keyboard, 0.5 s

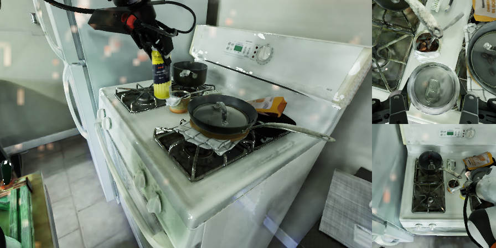R -69 128 558, 32 88 36, 77 -1 -64, 57. Camera 341, 2 53 85, 100 -4 0

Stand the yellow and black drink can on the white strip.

> d17 f47 s2 e1 x41
